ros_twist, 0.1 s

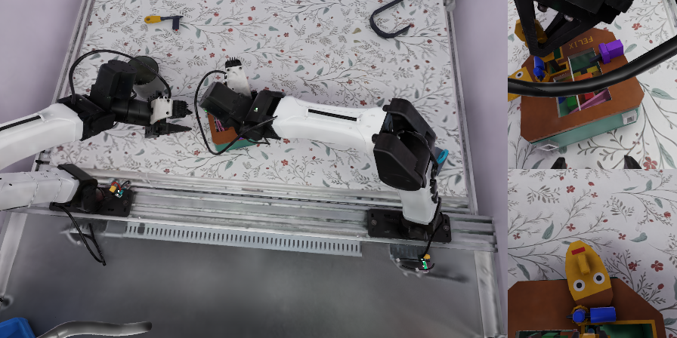R 259 50 113, 67 21 -72, 29 -96 -1, 10. L 196 168 109, 16 -81 -56, -97 -4 -23, 36. Camera -154 -21 854, 31 2 -95, 8 -100 1

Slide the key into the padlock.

right_twist: {linear: {x: -0.004, y: -0.010, z: -0.008}, angular: {x: -0.06, y: -0.01, z: -0.05}}
right_gripper: {position: 0.000}
left_twist: {linear: {x: 0.000, y: 0.000, z: 0.000}, angular: {x: 0.00, y: 0.00, z: 0.00}}
left_gripper: {position: 0.037}
